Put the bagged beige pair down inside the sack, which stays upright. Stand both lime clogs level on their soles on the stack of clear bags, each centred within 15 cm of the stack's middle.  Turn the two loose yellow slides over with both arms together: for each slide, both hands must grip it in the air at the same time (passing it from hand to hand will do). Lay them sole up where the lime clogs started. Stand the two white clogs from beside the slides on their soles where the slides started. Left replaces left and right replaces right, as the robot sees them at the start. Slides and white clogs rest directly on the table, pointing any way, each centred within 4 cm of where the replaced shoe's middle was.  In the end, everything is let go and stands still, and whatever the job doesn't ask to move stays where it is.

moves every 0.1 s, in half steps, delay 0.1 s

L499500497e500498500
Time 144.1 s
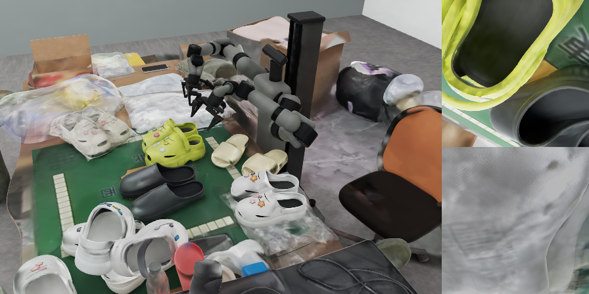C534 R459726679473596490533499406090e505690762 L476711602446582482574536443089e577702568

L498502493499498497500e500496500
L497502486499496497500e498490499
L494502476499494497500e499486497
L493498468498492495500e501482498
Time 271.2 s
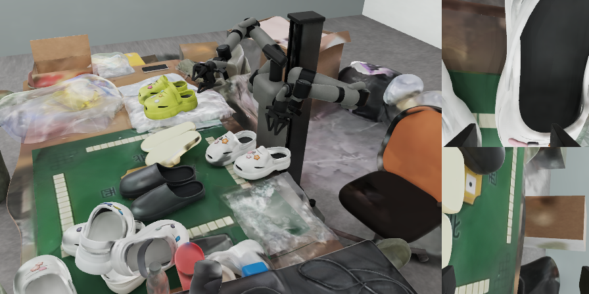C534 R471687640453532418471406480068e537659755 L553720598477596483549496413040e638685615

hold
hold
hold
hold
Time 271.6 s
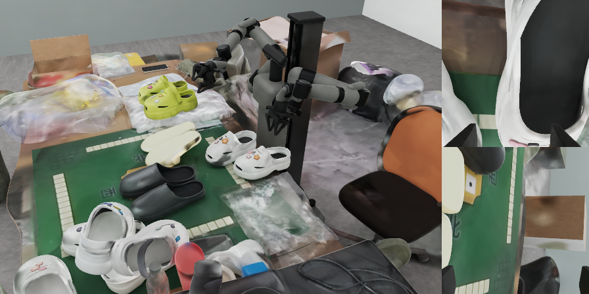C534 R471687640453532418471406480068e537659755 L553720598477596483549496413040e638685615

hold
hold
hold
hold
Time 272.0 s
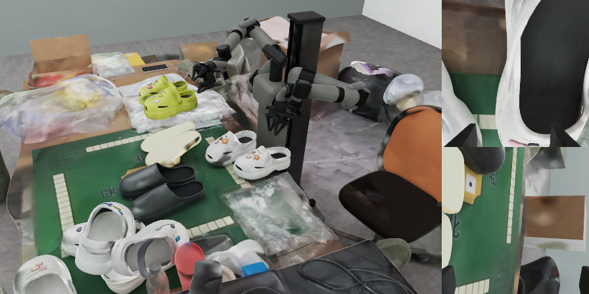C534 R471687640453532418471406480068e537659755 L553720598477596483549496413040e638685615

hold
hold
hold
hold
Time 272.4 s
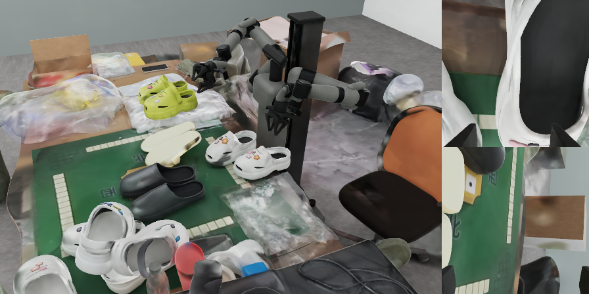C534 R471687640453532418471406480068e537659755 L553720598477596483549496413040e638685615

done
